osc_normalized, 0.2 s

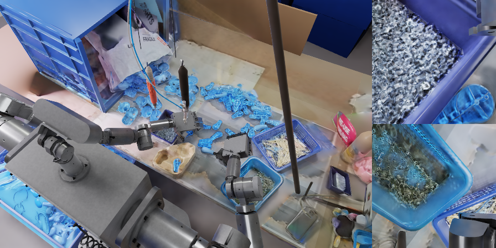R 485 -281 174, 2 -31 -95, -99 10 -6, 81, tips -59 -47 147, -84 -141 146, -59 -159 143, -6 -90 64. L 563 33 37, -4 24 -97, 97 -22 -9, 82, tips -59 67 139, -75 157 130, -54 185 130, -11 105 32. Camera -97 -384 1211, 49 31 -82, 52 -85 -1

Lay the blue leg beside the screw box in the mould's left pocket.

[0.000, 0.000, 0.000, 0.000, 0.000, 0.000, -0.35, 0.000, 0.000, 0.000, 0.000, 0.000, 0.000, 0.000, 0.000, 0.000, 0.000, 0.000, 0.000, 0.005, 0.016, -0.024, 0.000, 0.000, 0.000, -0.31, 0.000, 0.000, 0.000, 0.000, 0.000, 0.000, 0.000, 0.000, 0.000, 0.000, 0.000, 0.000]
